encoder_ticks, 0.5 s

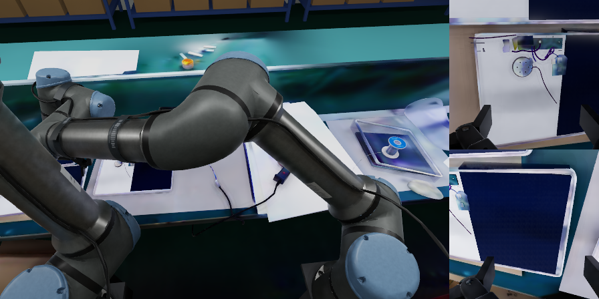R joints -25 -143 -55 -65 110 60, 393 434 70, -27 23 -93, 6 -96 -26, 87. L joints -33 -104 -116 -60 83 54, 384 598 67, 1 -21 -98, 6 -98 21, 87. Camera -120 -7 727, 65 -6 -75, -10 -100 0
1760,417,1420,1305,3302,2726,87,1678,870,727,1366,2992,2657,87

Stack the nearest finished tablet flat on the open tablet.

1767,397,1449,1289,3311,2726,88,1678,870,727,1366,2992,2657,88
